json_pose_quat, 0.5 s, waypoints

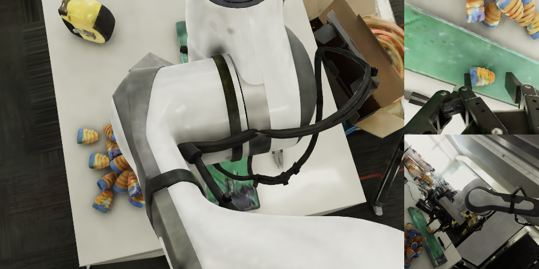R 683 103 46, 1 0 -100, 86 50 1, 47. Camera 462 148 700, 26 -2 -97, -8 -100 0
{"arm": {"position": [0.683, 0.103, 0.046], "rotation": [0.004, 0.498, 0.867, 0.005], "gripper": 0.047}}

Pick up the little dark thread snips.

{"arm": {"position": [0.632, 0.038, 0.088], "rotation": [-0.001, 0.134, 0.991, -0.001], "gripper": 0.039}}
